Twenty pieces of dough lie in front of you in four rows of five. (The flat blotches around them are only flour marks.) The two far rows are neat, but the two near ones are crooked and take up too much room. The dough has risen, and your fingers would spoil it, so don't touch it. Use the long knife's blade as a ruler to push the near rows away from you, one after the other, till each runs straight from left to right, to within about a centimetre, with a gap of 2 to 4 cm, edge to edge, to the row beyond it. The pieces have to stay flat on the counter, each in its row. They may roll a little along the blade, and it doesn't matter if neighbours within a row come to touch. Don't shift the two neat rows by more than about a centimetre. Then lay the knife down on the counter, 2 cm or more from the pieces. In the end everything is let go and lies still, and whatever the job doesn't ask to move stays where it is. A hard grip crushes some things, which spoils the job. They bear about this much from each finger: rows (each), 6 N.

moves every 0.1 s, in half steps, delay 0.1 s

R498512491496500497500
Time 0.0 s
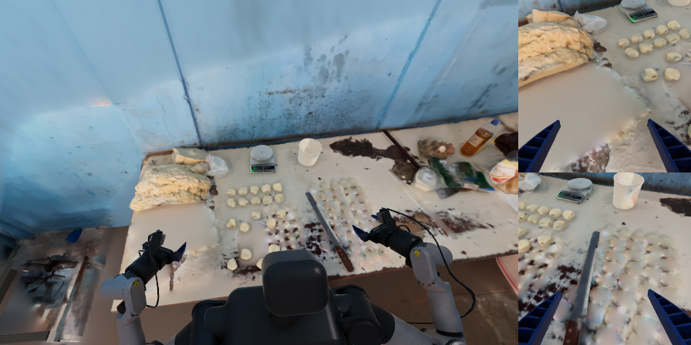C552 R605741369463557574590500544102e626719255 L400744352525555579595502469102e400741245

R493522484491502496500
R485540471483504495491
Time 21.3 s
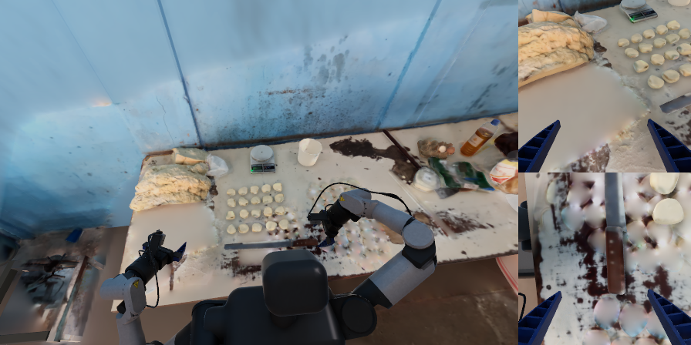C552 R558766363461591488496511599102e614676318 L400744352525555579595502469102e400741245

hold
hold
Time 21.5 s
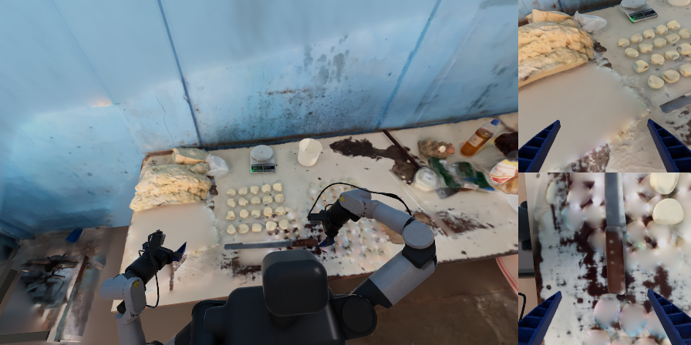C552 R558766363461591488496511599102e614676318 L400744352525555579595502469102e400741245

hold
hold
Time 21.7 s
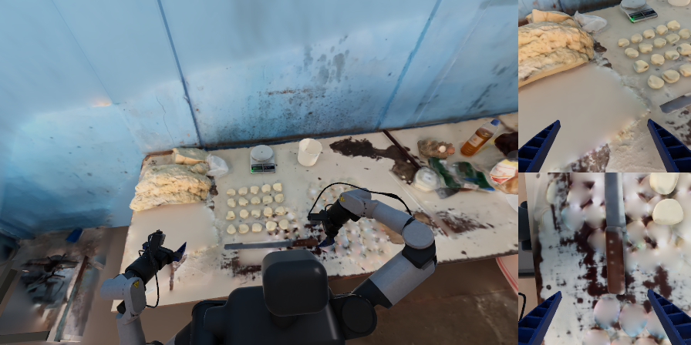C552 R558766363461591488496511599102e614676318 L400744352525555579595502469102e400741245

hold
hold
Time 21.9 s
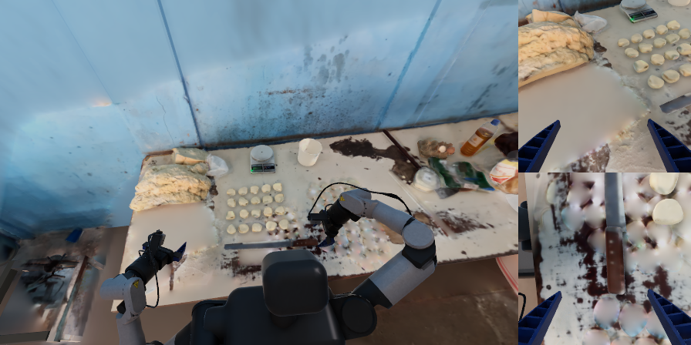C552 R558766363461591488496511599102e614676318 L400744352525555579595502469102e400741245

hold
hold
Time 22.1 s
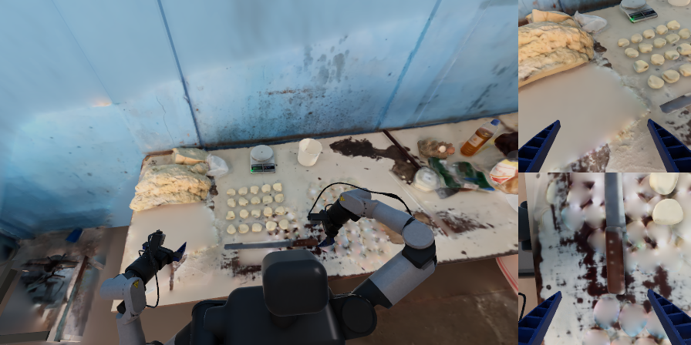C552 R558766363461591488496511599102e614676318 L400744352525555579595502469102e400741245

hold
hold
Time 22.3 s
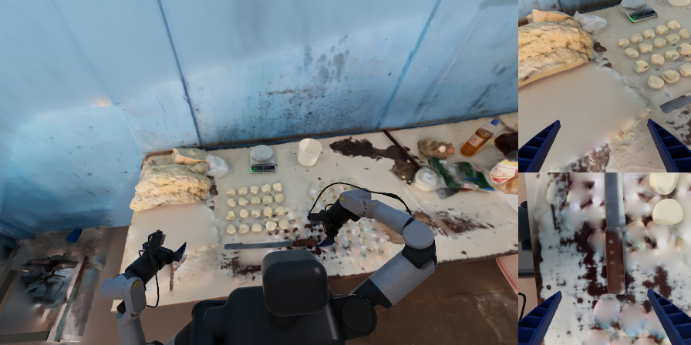C552 R558766363461591488496511599102e614676318 L400744352525555579595502469102e400741245

done
